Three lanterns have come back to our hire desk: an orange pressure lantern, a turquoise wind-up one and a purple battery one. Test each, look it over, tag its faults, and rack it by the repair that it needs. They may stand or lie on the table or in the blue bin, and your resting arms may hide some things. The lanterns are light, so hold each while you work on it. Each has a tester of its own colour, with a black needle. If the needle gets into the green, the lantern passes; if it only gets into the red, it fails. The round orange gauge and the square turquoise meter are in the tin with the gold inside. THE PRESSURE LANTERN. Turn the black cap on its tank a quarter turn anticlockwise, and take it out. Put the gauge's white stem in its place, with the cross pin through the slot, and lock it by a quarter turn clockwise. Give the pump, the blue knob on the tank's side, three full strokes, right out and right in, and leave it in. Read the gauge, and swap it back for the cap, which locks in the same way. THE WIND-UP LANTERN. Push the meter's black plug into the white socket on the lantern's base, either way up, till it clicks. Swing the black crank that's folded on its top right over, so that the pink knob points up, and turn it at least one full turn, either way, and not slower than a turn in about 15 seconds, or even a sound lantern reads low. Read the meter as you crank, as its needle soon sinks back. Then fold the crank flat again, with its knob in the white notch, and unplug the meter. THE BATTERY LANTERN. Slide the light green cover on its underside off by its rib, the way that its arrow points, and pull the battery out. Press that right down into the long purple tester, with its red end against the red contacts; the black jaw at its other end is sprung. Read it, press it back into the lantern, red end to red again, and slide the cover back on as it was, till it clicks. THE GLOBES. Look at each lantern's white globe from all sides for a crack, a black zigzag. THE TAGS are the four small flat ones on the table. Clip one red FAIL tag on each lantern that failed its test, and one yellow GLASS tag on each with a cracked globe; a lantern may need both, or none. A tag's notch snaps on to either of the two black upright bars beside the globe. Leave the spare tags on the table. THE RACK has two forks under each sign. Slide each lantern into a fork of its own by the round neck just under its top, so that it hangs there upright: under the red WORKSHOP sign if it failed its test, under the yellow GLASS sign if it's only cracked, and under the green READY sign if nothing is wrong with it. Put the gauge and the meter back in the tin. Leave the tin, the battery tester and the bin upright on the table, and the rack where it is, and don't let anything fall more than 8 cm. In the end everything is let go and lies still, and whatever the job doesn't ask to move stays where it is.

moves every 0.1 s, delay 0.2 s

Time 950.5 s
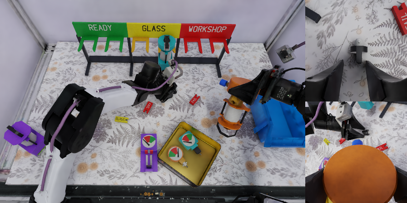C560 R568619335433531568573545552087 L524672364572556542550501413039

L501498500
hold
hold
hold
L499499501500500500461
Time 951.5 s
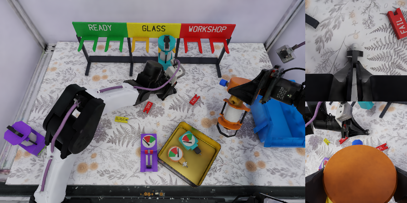C560 R568619335433531568573545552087 L526671363572555542549502413007

R499502505499503497490 L500485500
R499504510497507495490 L500470499
R499504511497507494490 L499470499
R500504515497510493490 L505461489500499495494
R501503518498512492490 L510454479500498491494
R503503521498515491490 L515444471501497487494
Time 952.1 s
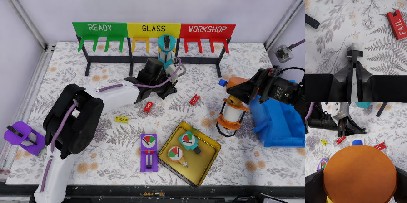C560 R567621336436534569576544548087 L526670363571557541549500413007

R503500520499513492490 L514451473502498488494
R505498522501514492490 L517454471501499487494
R507497525502516491490 L517459470500498486494
R506496528503517491490 L515462465498497485494
R506494526504515492490 L513465470499498486494
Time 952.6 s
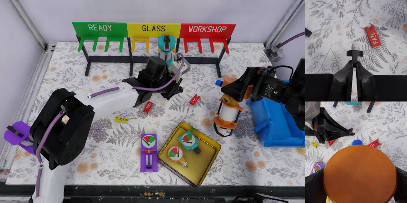C560 R566624339446543573583540538087 L531657355576551541551494414007

R507492523504512494490 L516459470500499484494
R509491519505509496490 L517455470501498483494
R508490517505507497490 L517455465499498482494
R505489516505505497490 L515459470500499485494
R504489515505504497490 L516457470499500483494
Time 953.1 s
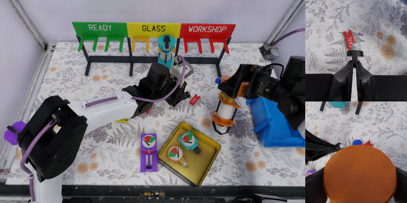C560 R566626342457547577589536528087 L536651344581543540551482416007

R503489513505503498490 L514457471499500483494
R502491509504501498490 L513460468497500483494
R501495504 L512462469498500484494
R500498501 L514462477499500486494
L513466486500500488494
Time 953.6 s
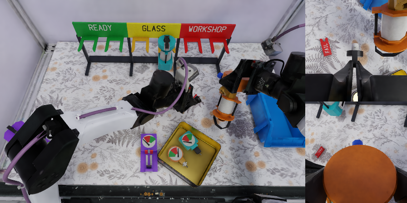C560 R568624345461545580591532526087 L543641334586533538548470417007

R499502499 L511469492500499490494
R499502499 L511469495501500491494
R499502499 L512468496502500491494
L512468497503500492494
L511472496503500492494
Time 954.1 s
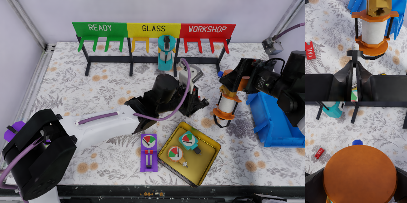C560 R568623346462545581591532526087 L547637329589528537545463419007

L510476496503500493494
L510478496502500494494
L509478498503500494494
L508480499503500495494
L505486498503500496494
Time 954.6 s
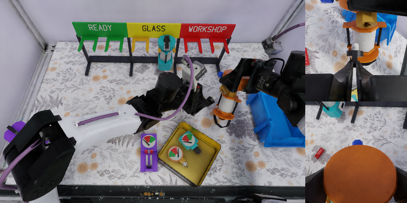C560 R568623346461545581591532526087 L550632328590524536543460419007

L504489498502500497494
L504490498502500497494
L504491498502500497494
L503491498502501497494
L502491499502501497494
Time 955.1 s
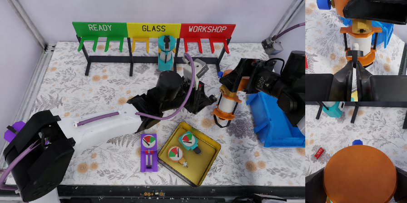C560 R568623346461545581591532526087 L551630328590522537543460419007

L501493501502500498494
L500495501
L500497501
L499498500
hold
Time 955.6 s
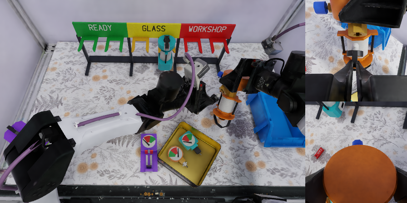C560 R568623346461545581591532526087 L552628328591520537541460418007

hold
L502493501498499500494
L504488502495497501494
L504489501495498501494
L502497500495498502494
L499506498496499502494
L499505498497499502494
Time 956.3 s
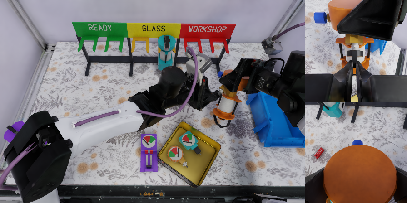C560 R568623346461545581591532526087 L553624329591519538542459419007

L499505498
L499505498
L499505498
L499503499
hold
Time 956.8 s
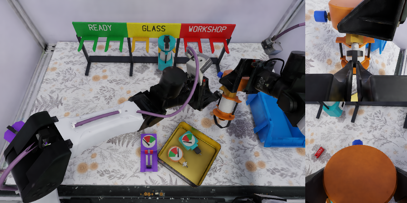C560 R568624346461545580591532526087 L553625329590520538543457421007

hold
hold
L500498500
L500498500
L500498500
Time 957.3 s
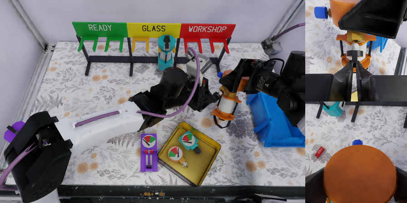C560 R567624346461545580591532526087 L553626328590522538544457421007

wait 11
R496499500
R492499499500498500490
R491500499
R493500499500498500490
R496500499
R496500499
R502500500500501501490 L505497503
R507500501500502501490 L510495506
R505502499499501501490 L511491508501500498494
R502505496497500502490 L511491508501500498494
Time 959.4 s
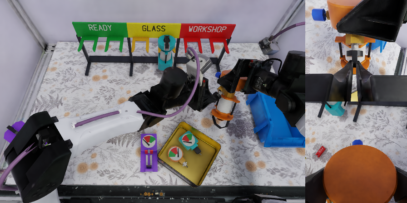C560 R566623346460545580591532528087 L553625329590522539544457421007

R498509492495499502490 L510489508503500496494
R496512490493498503490 L510486508504500495494
R496514489492499502490 L509485508504500494494
R496516488491499502490 L509483509505500493494
R497516488491499501490 L509484508505500493494
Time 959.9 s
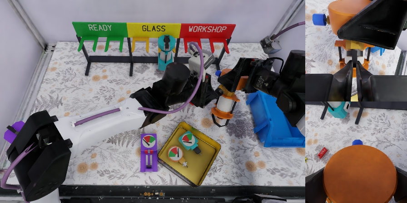C560 R566622346458543580590533530087 L554623330589522540546457422007

R497516488492499501490 L509484508505500493494
R500514491493500501490 L509488507504500495494
R501512492494501500490 L508491506503500495494
R503511494495502500490 L508494505502501496494
R503511494495502500490 L508495505502501496494
R505509496496502499490 L508498504502501497494
R506508497497503499490 L508500503501501498494
R508506498497504499490 L508503502500502499494
R508506499497504499490 L507504502
R508506499498504499490 L507504502
R507506499498503499490 L507504502
R507506499498503499490 L507504502
R507506499498503499490 L507504502
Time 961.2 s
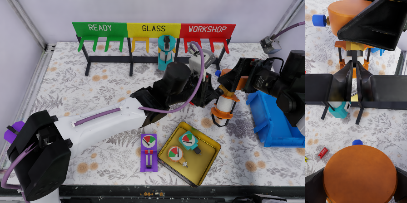C560 R565622346458543580590533530087 L554623330589523540546457422007

R507506498498503499490 L507503502
R506506498498503499490 L507503501
R503505498498502499490 L505503500
R501505497 L502502499
R500504497 L501502499
R499504497 L500501498
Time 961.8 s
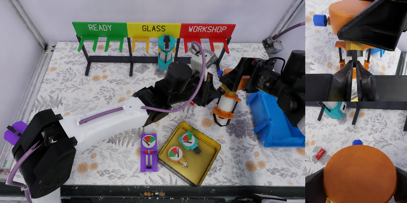C560 R568622346461543581591532527087 L556623331589522539545457421007

R499503497
R499502497
R499502497
R499502497
R498502497
R499501498
R499501498
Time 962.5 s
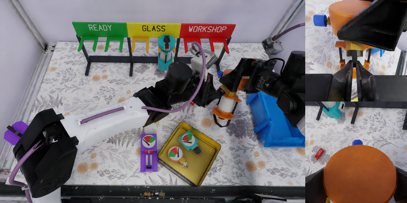C560 R568623346462544581591532526087 L556624331590522538544457421007

R498501499
R498501499
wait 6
R495504496496498501490 L501493503504499499494
R492507493494497501490 L503487506507498498494
R492507492494497501490 L503486506507498498494
R493507493491499498490 L503485506512495502494
R494507493487501495490 L504484507518492506494
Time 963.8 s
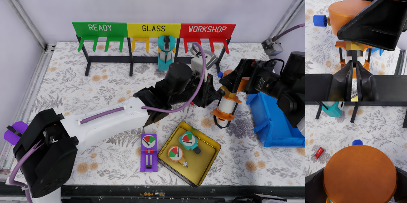C560 R568624345462545581591532525087 L556624330590523537544457421007

R495506493485502492490 L504482507523489510494
R493505494484502491490 L502481509525487512494
R493503496485502491490 L500483509526486515494
R494500497485503490490 L498485508525486518494
R494498498487503490490 L496487507524486519494
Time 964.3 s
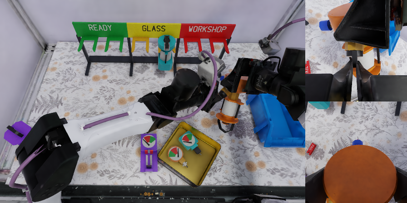C560 R570626344472558576595527515087 L558626329586525545551473418007

R496496499488503490490 L495489506523487519494
R496497499491502493490 L495491506518489515494
R497498499490503493490 L495493506518489516494
R499498499489504492490 L495494506519489517494
R500498499487506490490 L496494507522488519494
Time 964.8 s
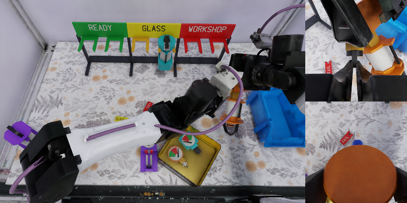C560 R570626344483571568598517507087 L557625329575527561562502422007

R502500499486507489490 L497496508523487520494
R505502497485509488490 L498498508523487520494
R506503496485509488490 L499499507523487520494
R505501496490507492490 L498498507517491514494
R504499498496505496490 L497496507510494508494
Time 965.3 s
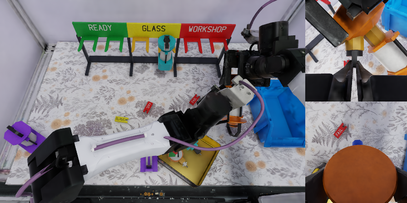C560 R570626343494582557600506501087 L557624329563524574567531433007

R503497499499504498490 L497495507505496504494
R502496500 L498494507503497502494
R502496500 L498494507503497502494
R502496500 L498494507503497502494
R502496500 L498494507503497502494
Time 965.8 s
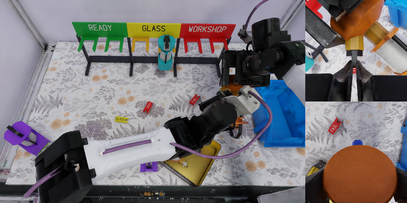C560 R570626343500585553600502498087 L557625328559522578566541438007

R501496501 L498495507503497502494
R501498500 L498496506502497502494
L498499504
R500504497 L498501503
R500505497 L498502502
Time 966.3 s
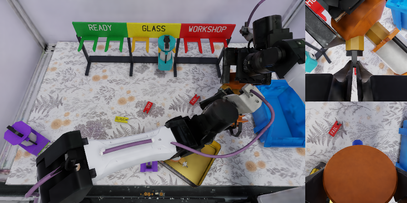C560 R571624344501584555600501496087 L557623329558521579567543440007

R500505497 L497502502
R499505497 L498502502
R499505497 L498502501
R500505497 L498502501
R500505497 L499502500
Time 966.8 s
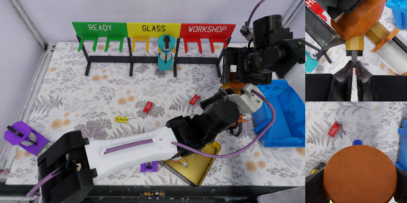C560 R571624344502584555600501496087 L557623330557521579567544440007

R500504498
R500504498
R500503499
R500503499
R500502499
R500502499 L500500501500500499520
R500502499 L499500501500500499520
L500500501500500499518
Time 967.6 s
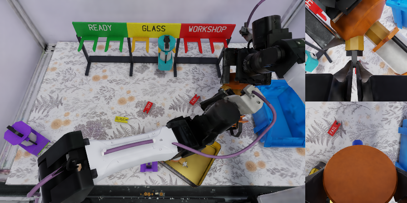C560 R571625343502584554600501496087 L557624329557522579566545440008

R501498504 L501502499
R500498504 L501502499
R500498504 L501502499
R500498504 L501502499
R496499504501502506490 L491499488500502500500
R492500503499505510490 L481496477500502501500
R492500503499505510490 L481496478
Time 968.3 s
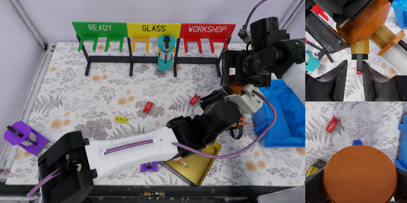C560 R571626342503586551600499496087 L557623330556521580567545441026

R490498503498509514490 L470490483502505509500
R490495505499513517490 L466486488505509515500
R487493505498516520490 L457492494508513522500
R486493507497518522490 L454496499509515526500
R486492508496519523490 L451503504510515529500
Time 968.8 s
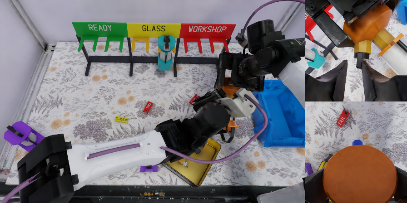C560 R565629340492589545599513491087 L550620326559520579563549440026

R486491508495520523490 L449508505510515531500
R484489508495520524490 L452515496510516533500
R482487508495520524490 L455518488511516534500
R481487508494520524490 L456521482512515533500
R481488508493520525490 L456522479513514532500
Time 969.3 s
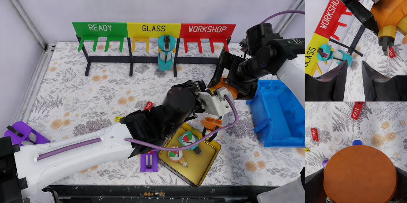C560 R559632338478591536588535467087 L532613331564522574539573444026

R481490508491519525490 L456523477514513531500
R481491507490519525490 L456523476516511530500
R480493506489519524490 L458523473517510529500
R479494505488518524490 L459523472518509528500
R478493505487518524490 L461520471519508527500
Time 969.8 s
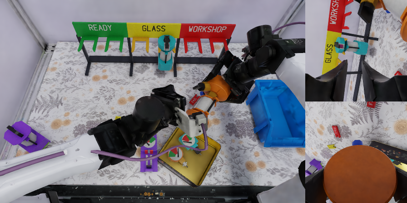C560 R553632339465588531571547447087 L518615326566526571512589456026

R477493507488518525490 L461519471519507526500
R475493509487518524490 L462518469520507526500
R474492509487518524490 L463519469520507526500
R468491512487518524490 L473519477514505521500
R466492513487518524490 L484518486508503516500
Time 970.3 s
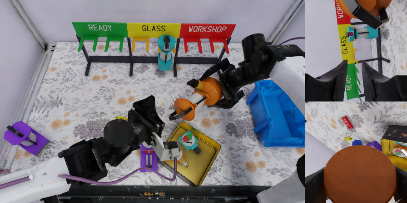C560 R546635337452585523547547425087 L503617317566524572486597480026

R470490512491513520490 L494518492502502512500
R471489514499509515490 L497522493499501510500
R475487517505507510490 L497524493498501509500
R477487517508506507490 L497524493497501508500
R480484517510505505490 L497523494497501508500
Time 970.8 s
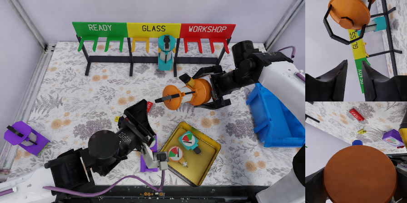C560 R537638339442579519526540412087 L499616314565521573477597492026

R485483518511505504490 L497517496497500506500
R489482518511505503490 L498511497498500504500
R491481517512505503490 L498507498
R491480517512504502490 L499504499
R490480516512504502490
